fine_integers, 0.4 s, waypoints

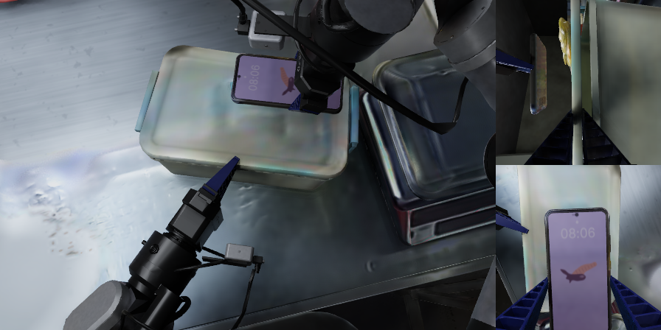R 454 -162 280, 10 32 -94, 94 -35 -2, 81. L 374 -50 190, 66 -75 -5, -6 2 -100, 12. Camera 176 -25 914, 26 -6 -96, -22 -97 0
45438,-16167,28021,-23915,-16564,-3953,8142,37431,-4975,18960,-7318,18537,-17766,1243

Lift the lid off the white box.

45501,-16239,28024,-23935,-16559,-3958,7088,37636,-4892,19804,-7775,18870,-17531,0
